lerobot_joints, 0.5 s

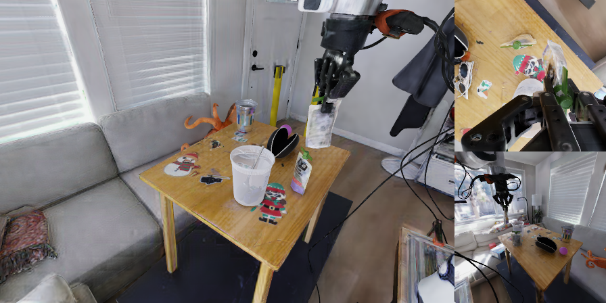R joints -3 -20 12 -106 2 87 -30, 431 89 290, 2 -3 -100, -64 76 -3, 19. Camera 348 604 468, 46 -71 -53, -83 -55 2
{"j1.pos": -2.6, "j2.pos": -20.2, "j3.pos": 12.3, "j4.pos": -106.2, "j5.pos": 2.0, "j6.pos": 87.2, "j7.pos": -30.1, "grip.pos": 21}

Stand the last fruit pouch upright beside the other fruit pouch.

{"j1.pos": -0.3, "j2.pos": -20.7, "j3.pos": 13.2, "j4.pos": -118.2, "j5.pos": 4.4, "j6.pos": 98.3, "j7.pos": -32.2, "grip.pos": 0}
